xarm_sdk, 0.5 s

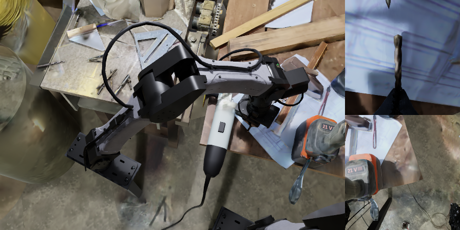R 273 -394 302, 44 2 -90, -1 -100 -2, 94. L 293 -109 25, -3 -13 -99, -14 -98 14, 4. Camera -70 -31 801, 33 17 -93, 46 -89 0
right.set_servo_cartesian([273.0, -394.3, 302.2, -178.6, -26.3, -1.1])
right.set_gripper_position(850)
left.set_servo_cartesian([293.2, -109.3, 24.9, 172.1, 0.7, -8.5])
left.set_gripper_position(39)

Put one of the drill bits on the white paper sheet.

right.set_servo_cartesian([272.9, -394.2, 302.3, -178.6, -26.3, -1.2])
left.set_servo_cartesian([291.0, -117.6, 26.4, 171.0, 0.1, -8.9])
left.set_gripper_position(0)
